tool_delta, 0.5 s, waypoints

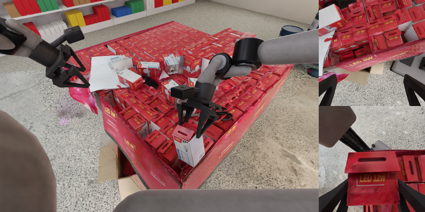R 81 367 253, -32 69 -65, -66 32 68, 55. L -238 287 402, 52 82 25, 43 1 -90, 89. Base. Camera 500, -1 73 69, 100 1 0

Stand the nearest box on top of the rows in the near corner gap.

R493507506499499500498 L500500500 B500500500
